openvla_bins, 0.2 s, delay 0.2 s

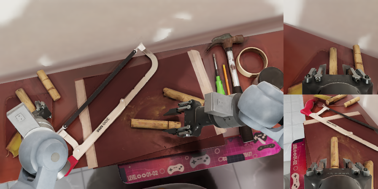R 67 79 968, -64 19 74, 6 -95 29, 42. L -313 37 982, -38 -28 88, 81 -57 17, 43. Camera 1002, 0 -29 -96

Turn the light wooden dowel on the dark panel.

126 129 131 128 128 128 104 128 128 128 128 128 128 103
